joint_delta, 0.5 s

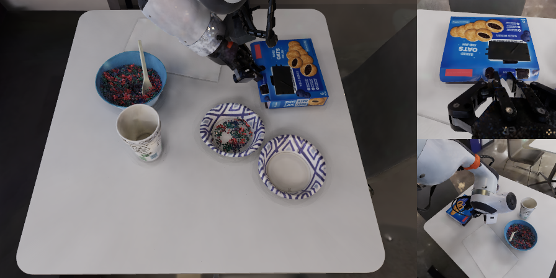R joints -11 45 -9 -103 58 118 32, 584 -49 52, 6 69 -72, 100 -7 1, 22. Camera 1069 -230 669, -45 5 -89, 12 99 0

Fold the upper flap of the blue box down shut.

R520530494514485531504500
